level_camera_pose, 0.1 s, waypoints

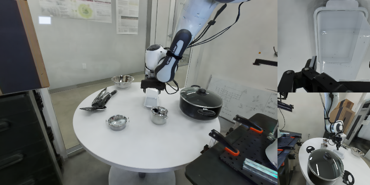R 100 414 845, 6 94 34, -98 0 17, 86. Camera 499, 1 44 90, 100 -2 0
R525604461506594534402500517086

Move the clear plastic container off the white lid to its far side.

R525604461505594533401500516086
